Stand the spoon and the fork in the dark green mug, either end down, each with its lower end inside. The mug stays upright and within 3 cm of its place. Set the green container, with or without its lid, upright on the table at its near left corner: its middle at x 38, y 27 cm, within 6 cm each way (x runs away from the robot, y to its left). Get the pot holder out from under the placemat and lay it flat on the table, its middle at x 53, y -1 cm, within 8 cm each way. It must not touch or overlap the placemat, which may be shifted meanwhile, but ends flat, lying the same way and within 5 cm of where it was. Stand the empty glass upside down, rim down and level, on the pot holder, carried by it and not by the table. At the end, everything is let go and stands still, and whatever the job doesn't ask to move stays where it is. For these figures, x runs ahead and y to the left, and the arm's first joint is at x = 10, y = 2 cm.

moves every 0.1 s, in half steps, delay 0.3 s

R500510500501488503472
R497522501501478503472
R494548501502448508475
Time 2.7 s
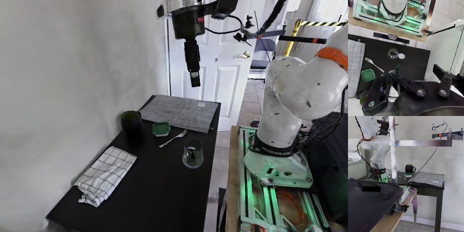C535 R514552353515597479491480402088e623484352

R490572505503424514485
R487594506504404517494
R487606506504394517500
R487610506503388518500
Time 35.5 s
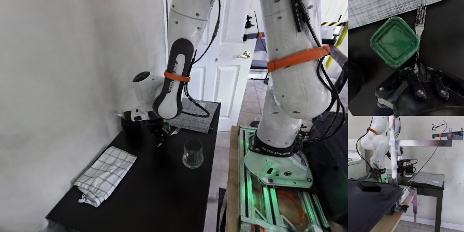C535 R479645400512599512579498439028e537487373

R500500500500500500500
hold
hold
hold
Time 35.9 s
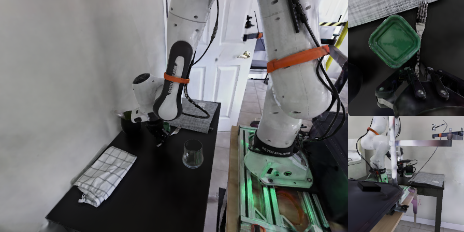C535 R479646400512599512579498439028e536488374

R500500500500500500472
R500500500500500500472
R501500498500500500475
R503500499500500500484
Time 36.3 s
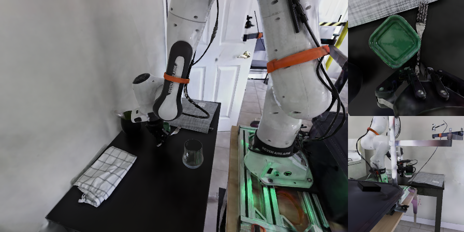C535 R479646400511599513579499439026e536488374

R503500499500500500488
R503500499500500500488
R504498498500502500488
R506496494
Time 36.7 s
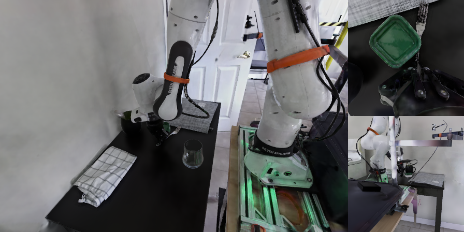C535 R479646400511599513579499439012e536488374

R514492490500508500490
R521488482500512500490
R529474476500520500490
R535460470498526499490
R535428470500528500490
R529396473500528500490
R514364485509532501490
R502346494518538502490
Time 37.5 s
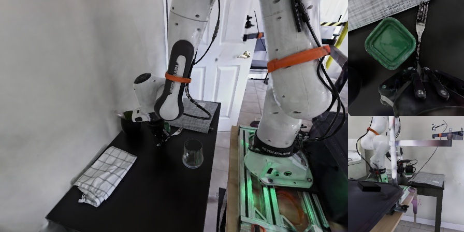C535 R481645399512599512575499433012e538487373

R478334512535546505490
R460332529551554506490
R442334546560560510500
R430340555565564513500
